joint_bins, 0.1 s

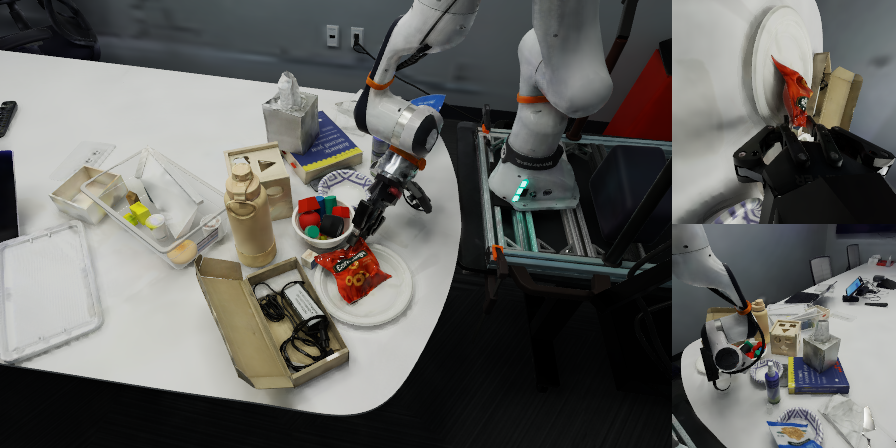R joints 18 19 4 -152 137 132 -85, 387 268 54, 40 73 -56, 27 49 83, 36. Camera 319 928 857, 11 -66 -74, -99 -16 0

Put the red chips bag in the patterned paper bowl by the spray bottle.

128 128 128 128 128 128 128 103
